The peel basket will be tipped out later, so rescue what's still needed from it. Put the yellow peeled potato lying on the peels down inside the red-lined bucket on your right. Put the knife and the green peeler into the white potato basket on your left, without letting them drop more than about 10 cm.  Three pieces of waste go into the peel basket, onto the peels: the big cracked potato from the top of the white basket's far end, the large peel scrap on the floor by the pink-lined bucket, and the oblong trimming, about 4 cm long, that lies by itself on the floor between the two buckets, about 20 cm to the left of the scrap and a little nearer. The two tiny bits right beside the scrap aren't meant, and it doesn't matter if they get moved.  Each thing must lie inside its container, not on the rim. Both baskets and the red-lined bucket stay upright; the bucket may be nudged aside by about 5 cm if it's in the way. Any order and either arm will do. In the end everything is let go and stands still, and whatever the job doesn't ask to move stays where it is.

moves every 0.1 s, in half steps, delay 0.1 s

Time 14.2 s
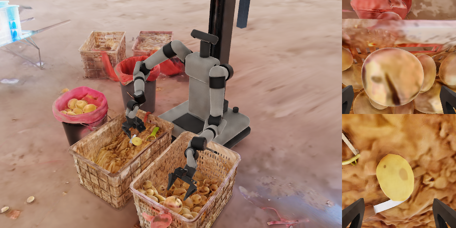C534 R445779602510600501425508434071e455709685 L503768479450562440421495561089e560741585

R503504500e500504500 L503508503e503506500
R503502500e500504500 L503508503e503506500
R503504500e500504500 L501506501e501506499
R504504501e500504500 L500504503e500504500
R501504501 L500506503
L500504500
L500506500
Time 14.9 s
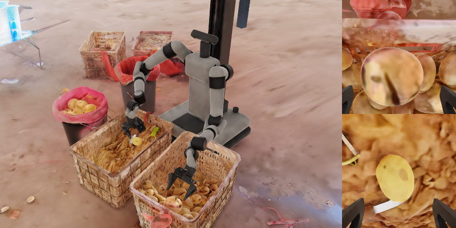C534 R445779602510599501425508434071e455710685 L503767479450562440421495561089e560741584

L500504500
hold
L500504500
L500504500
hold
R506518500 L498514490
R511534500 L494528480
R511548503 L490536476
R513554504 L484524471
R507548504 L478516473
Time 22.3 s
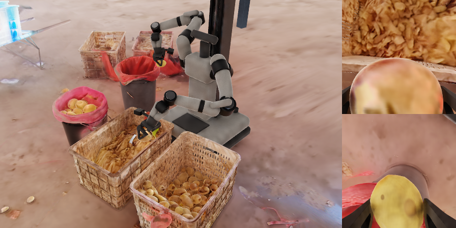C534 R481727741520597517481520404051e541646740 L462748563457590508552518583086e567703567

B504481508
B504481508
B504481508
B504481508
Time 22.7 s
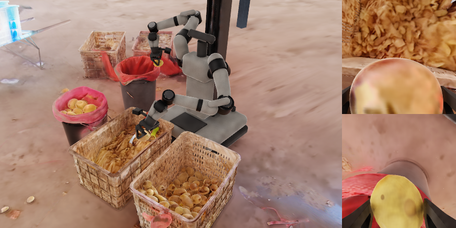C534 R476727743519597517482520404051e536646742 L460748564457590507551518584086e565703570

B504481508
B504481508
B504481508
B504481507
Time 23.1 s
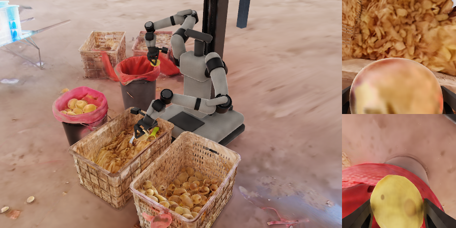C534 R471727744519597517484520403051e531646745 L457748565457590506549518585086e562703573

B504481507
B504481508
B503481508
B503481508
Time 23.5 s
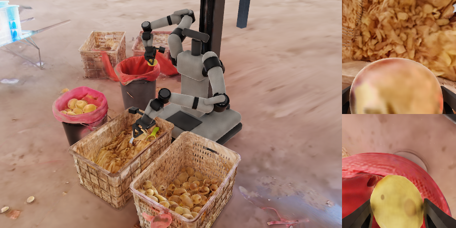C534 R466727746519597517485520403051e526646747 L455748567457590506548518586086e560703576

B503481508
B504481508
B504481508
B504481508
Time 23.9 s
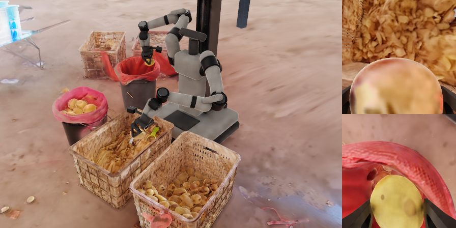C534 R460727747518597518487520403051e520646749 L453748568457590505547518587086e557703579

B504481508
B504481508
B504481507
B504481507
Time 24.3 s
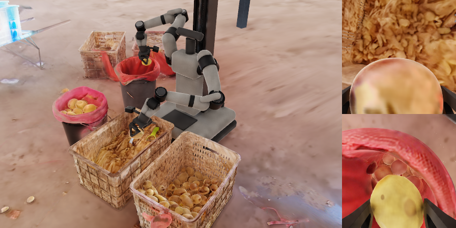C534 R455727748518597518489520403051e515646752 L450748569456590504545518587086e555703582

B504481507
B504481508
B504481508
B504481508
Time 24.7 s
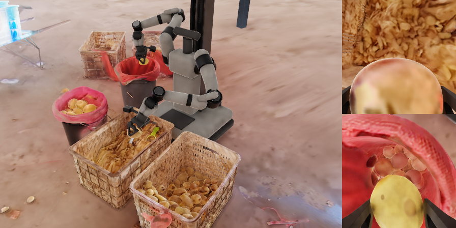C534 R450727749518597518490520403051e509646754 L448748570456590504544518588086e552703584

B503481508
B503481508
B503481508
B504481508
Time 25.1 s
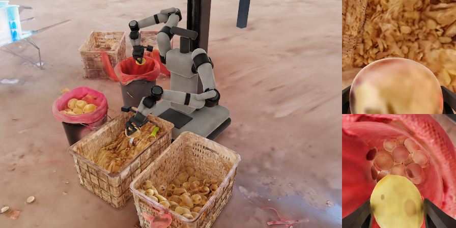C534 R444727750517597519492520402051e504646756 L445748571456590503542518589086e550703587

B504481508
B504481508
B504481508
B504481508
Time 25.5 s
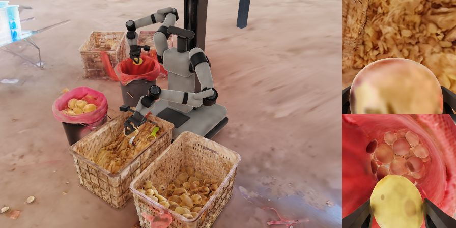C534 R439727751517597519494520402051e498646758 L443748572456590502541518590086e547703590

B504481507
B504481507
B504481508
B504481508
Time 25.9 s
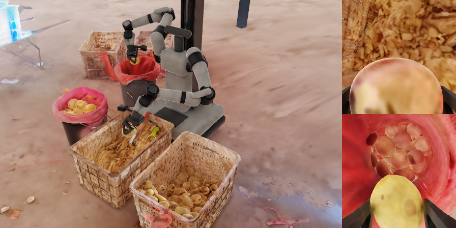C534 R433727752517597519495520402051e493646760 L440748573456590501539518590086e544703592

B503481508
B503486505
B502490503
B501495501
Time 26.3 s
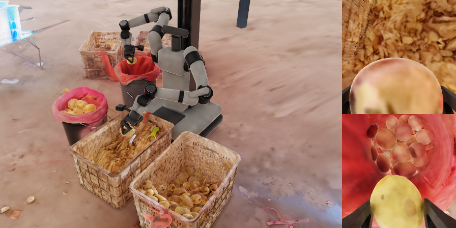C534 R429727753516597519496520402051e489646761 L438748574456590501538518591086e542703595

hold
hold
hold
R503524510498502501490 L494524502500500490490
R508544521495502504490 L489546506500500483490
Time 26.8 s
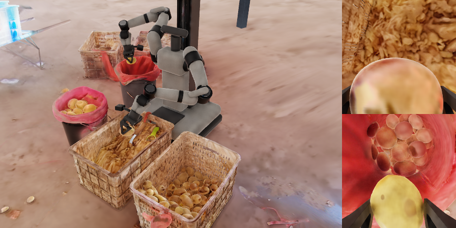C534 R428727753516597519496519402051e489649763 L438749573458591500538517591086e539703595

R517576537494506505490 L481578511499500476490
R516590538492506506490 L473592514499500471490
R515612531494504505490 L472608513498500474490
R509620523496500505490 L471612514500500480490
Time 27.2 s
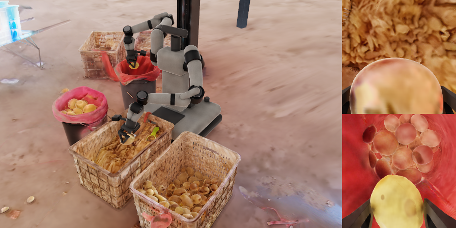C534 R433745761515598514492515402051e493663769 L436768574477597499540510591086e529706597

R508620514 L478616511500500490490
R502614513e503580518 L484618512
R502596509e497560510 L491608512
R502580509 L492592509
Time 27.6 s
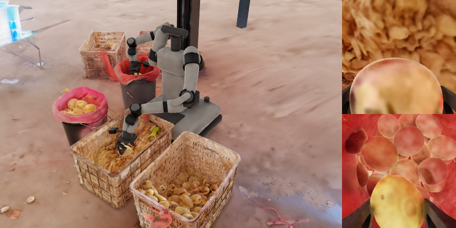C534 R437768764514598513493514401051e496680773 L433790575482598500540508591086e520714601

R499556506 L490560507
R499544506 L487536502
R498524501500502503518e496504501 L488516501500502503514
R501512502500502500518e493492500 L491506502500500503505
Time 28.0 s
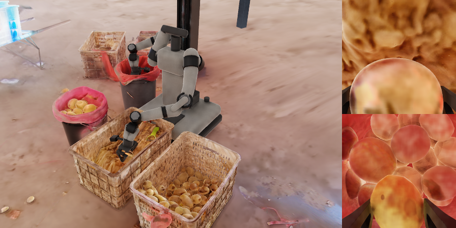C534 R436776764512599512492513401051e495686774 L432799576482598500541507591086e517719603

R504504505502500499516 L496502501498500501505
R502504503 L496502501
R502504503 L498504504
R504504505 L496504505
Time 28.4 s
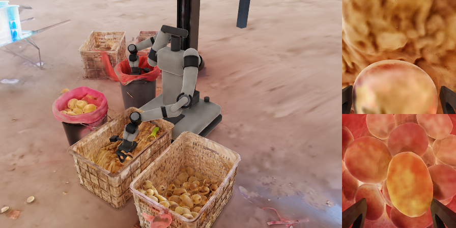C534 R436776764512599511491512401067e495685774 L432798575481598500541508591089e517719603

R504504502 L500504503
R502504503 L500504503
R504504502
R502504503 L501504502
R504504502
R504504502
R504504502
R501504502
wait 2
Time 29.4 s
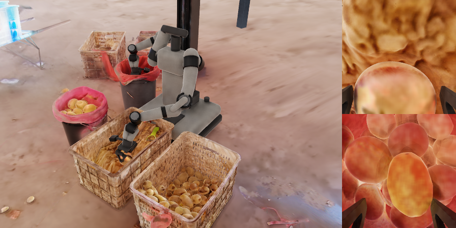C534 R436776764512599512492513401067e495685774 L432798575481598499541509591089e517719603

hold
hold
R496474498 L506476501
R494448495 L511450502
R482408486 L522408503500508500500
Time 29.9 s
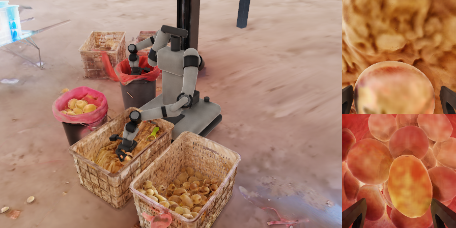C534 R436772765513598513491515401067e494680773 L432794577480598500541509591089e520716602

R477386472e483398480 L536382501499514498500
R475370466497494500500e479388471 L550380508498530494500
R476370461496492498500 L557388517497544492500
R471374450494490499500 L558426529498556491500
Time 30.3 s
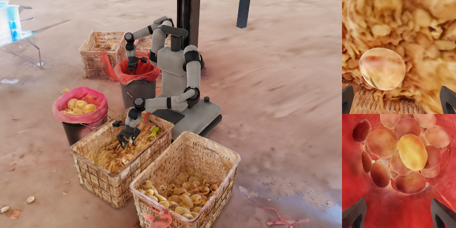C534 R430747759511599513494514401067e491661769 L440773582484599503560507580089e529704597

R468378446496490501500 L555452531500560493500
R459402431493482500500 L556472536501560492465
R452426418493478500500 L556478539501560492465
R445478401488470501500 L553474538501562494478
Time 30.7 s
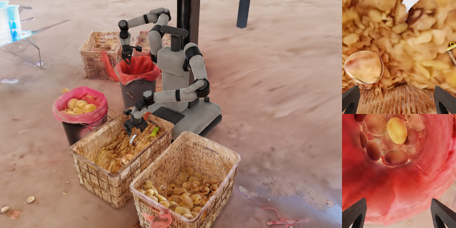C534 R422726748509599511503511401067e483649764 L450766591491599511588502547056e541692596

R436514388488464504500 L552470541502562496500
R436552383485460503500 L559466543504562495500
R430564378483456507500 L563462545505562496500
R435578384483456507500e383532489 L561462547506560498500
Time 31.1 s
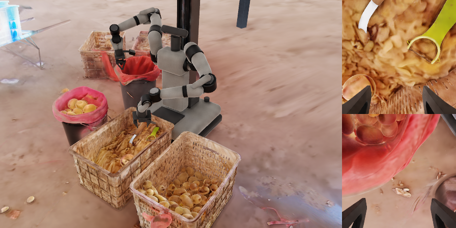C534 R410735729506600507528505404067e465650763 L460759602499599517600500503053e549686597

R435578384483454507500e380522469 L561464547508556497500
R447592397486454505500 L552486544506546498500
R457606408488454504500 L543504538504538499500
R459610414485452503500 L530550530504522499500
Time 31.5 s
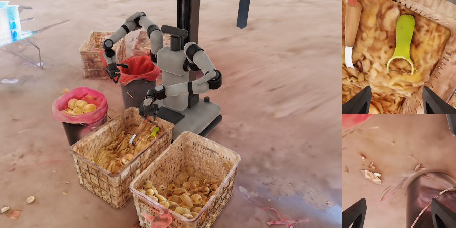C534 R398753711499600500556500417067e443656757 L470755612506598520595501469053e554684598

R462616421484450502500 L525588527503510498500
R469624434482444503500 L516604528e490546497
R473626440481440504500 L508596524e486546498
R480626453479440505500 L501568512
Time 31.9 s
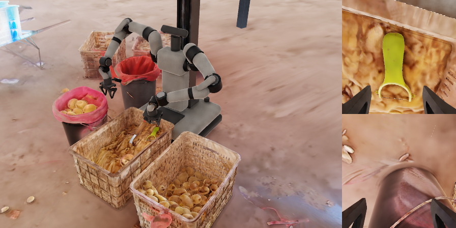C534 R389777699496599488583497445067e425664744 L474773617509597521593499464053e554690598

R480622460479440508500 L500550510
R487628465479446508500e446596457 L500526503
R489634461480450510500e452612458 L497512500
R497642462488468504500 L498504497
